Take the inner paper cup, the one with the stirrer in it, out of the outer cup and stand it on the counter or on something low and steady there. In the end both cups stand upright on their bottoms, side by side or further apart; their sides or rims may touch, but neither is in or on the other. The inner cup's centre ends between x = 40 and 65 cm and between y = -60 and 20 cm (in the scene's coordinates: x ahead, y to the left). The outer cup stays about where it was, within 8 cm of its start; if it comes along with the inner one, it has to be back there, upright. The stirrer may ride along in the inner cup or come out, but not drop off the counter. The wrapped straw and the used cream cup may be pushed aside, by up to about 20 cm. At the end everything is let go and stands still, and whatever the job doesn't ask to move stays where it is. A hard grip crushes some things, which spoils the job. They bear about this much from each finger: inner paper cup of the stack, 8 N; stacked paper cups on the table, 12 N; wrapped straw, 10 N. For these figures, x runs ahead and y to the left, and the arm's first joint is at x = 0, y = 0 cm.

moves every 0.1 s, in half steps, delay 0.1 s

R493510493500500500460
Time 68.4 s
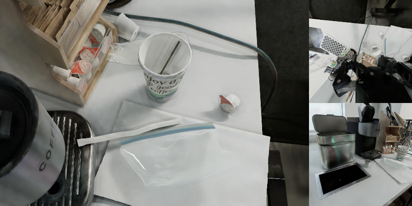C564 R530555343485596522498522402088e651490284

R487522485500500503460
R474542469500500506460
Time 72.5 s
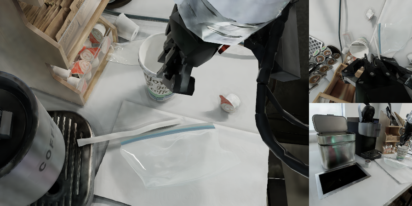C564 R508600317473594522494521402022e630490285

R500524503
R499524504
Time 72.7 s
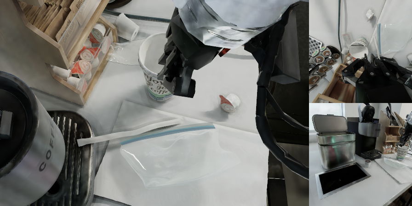C564 R509601317472594522494521402022e630490285

R497518506
R497516509
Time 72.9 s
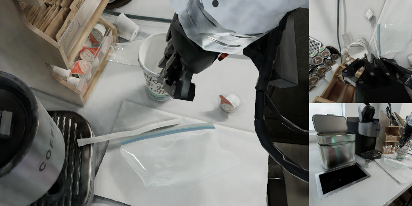C564 R509603316473594522494521402022e629490285

R497516509
R499514510
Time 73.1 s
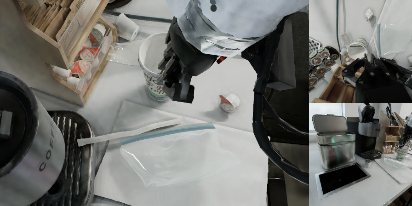C564 R508604316473594521494521402022e628490285

R499514510
R500510511
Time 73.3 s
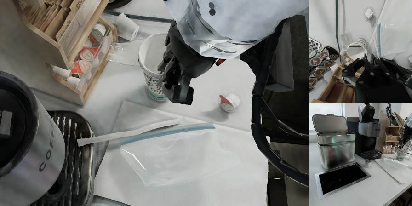C564 R508605316473594521494521402022e628490285

R500506511
R500504511501502501480
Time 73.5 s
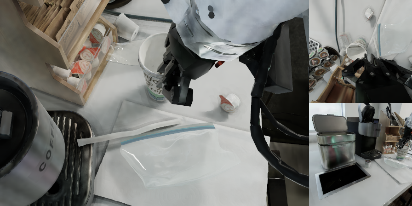C564 R508606316473594521494521402022e627490286

R500502511501502501480
R502502513500502500483
